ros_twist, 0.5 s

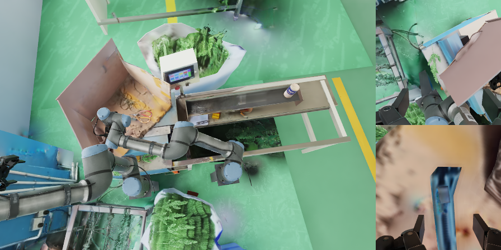R 394 428 42, -17 2 -98, 9 100 0, 61. L 124 713 555, 19 -7 -98, 87 -45 20, 87. Camera -48 -25 1447, 30 -4 -95, -14 -99 0

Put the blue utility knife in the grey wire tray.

right_twist: {linear: {x: -0.009, y: -0.002, z: -0.048}, angular: {x: 0.00, y: 0.00, z: 0.04}}
right_gripper: {position: 0.056}
left_twist: {linear: {x: 0.000, y: 0.000, z: 0.000}, angular: {x: 0.00, y: 0.00, z: 0.00}}
left_gripper: {position: 0.087}
